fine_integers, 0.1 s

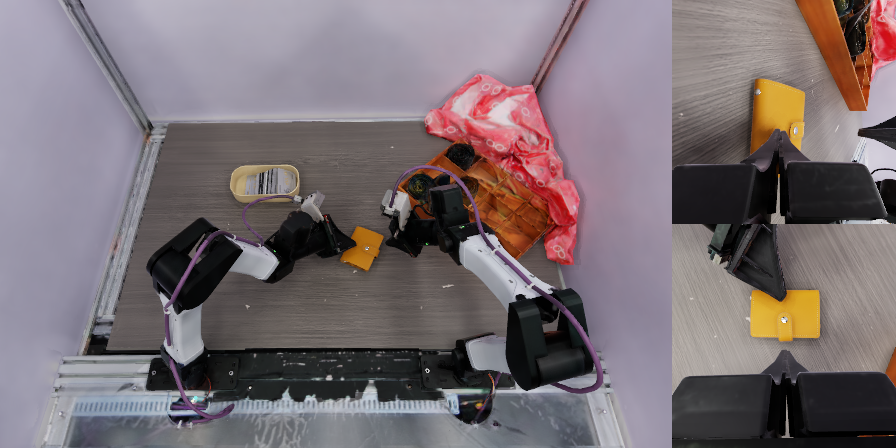R 278 -144 102, 32 74 -59, 92 -40 -1, 0. L 312 -53 37, 54 -73 -42, -23 -60 76, 0. Camera -158 -29 966, 49 1 -87, -1 -100 -2
27811,-14389,10197,-20310,-13210,-10264,0,31156,-5332,3712,20866,635,7542,0

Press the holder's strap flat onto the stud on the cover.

27776,-14497,10063,-20405,-13192,-10202,0,30930,-5128,6588,20961,554,7418,0
